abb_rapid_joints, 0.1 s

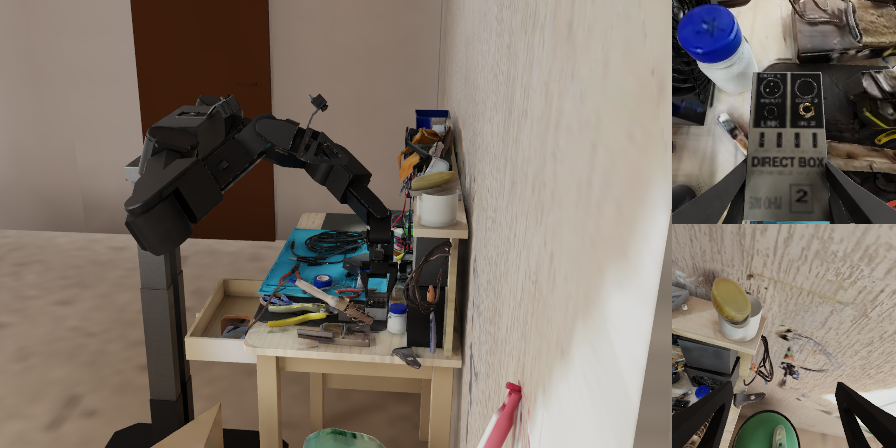R joints -73 74 47 -131 -63 -36 66, 421 -329 488, 93 1 -36, 11 -95 27, 79. L joints 66 -14 -97 57 57 -38 -20, 487 -50 38, 1 -65 -76, -100 -1 0, 53. Camera 567 -1828 892, -10 93 -34, 99 11 0
T_ROB_R: MoveAbsJ [-72.7,74.5,47.3,-130.8,-62.7,-35.8,66.0], vmax, fine, tool0;
T_ROB_R: g_MoveTo 78.9;
T_ROB_L: MoveAbsJ [66.2,-13.8,-96.9,56.8,57.0,-38.4,-20.0], vmax, fine, tool0;
T_ROB_L: g_MoveTo 52.7;

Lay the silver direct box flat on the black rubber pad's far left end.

T_ROB_R: g_MoveTo 79.7;
T_ROB_L: MoveAbsJ [65.8,-13.2,-97.2,55.4,56.7,-38.8,-19.5], vmax, fine, tool0;
T_ROB_L: g_MoveTo 11.4;
